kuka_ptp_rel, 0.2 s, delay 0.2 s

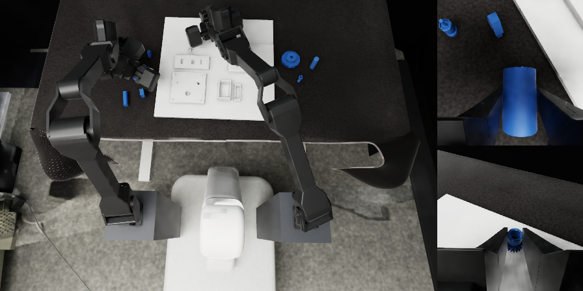R joints 25 151 119 3 0 1, 638 43 40, 80 36 -48, 41 -91 0, 12. L joints 6 114 77 -31 15 33, 449 256 26, 39 -22 -90, -49 -87 0, 30. Camera -46 -7 838, 29 1 -96, 1 -100 0

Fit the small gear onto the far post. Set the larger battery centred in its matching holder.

R: PTP_REL {A1 -0.12, A2 0.46, A3 0.82, A4 -0.31, A5 -0.11, A6 -0.06}
R: GRIP(7.0)
L: GRIP(24.6)
